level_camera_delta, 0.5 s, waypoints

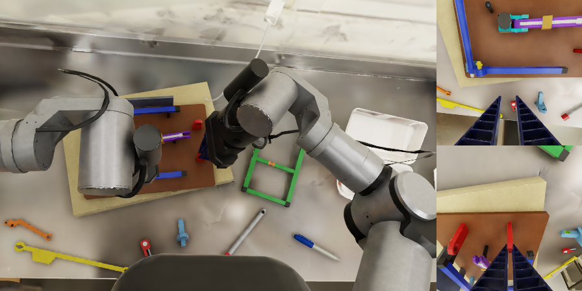R 72 788 248, -26 96 -4, 14 0 -99, 8. L -82 727 166, 0 99 11, 99 -1 15, 24. Camera 878, 13 94 32, 99 -14 0

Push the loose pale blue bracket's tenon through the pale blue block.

R500500500499500500492 L556503450500501500501
